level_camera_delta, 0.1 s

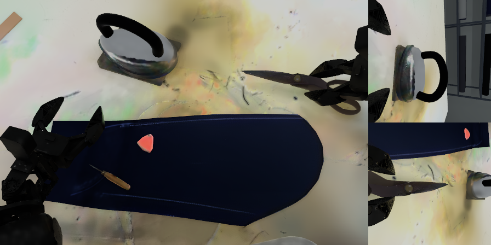R 178 801 369, -67 70 23, 31 -1 95, 40. L -336 750 342, 29 28 92, 95 0 -30, 92. Camera 849, -13 93 34, 99 14 0

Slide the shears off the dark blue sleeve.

R514526513498501500482
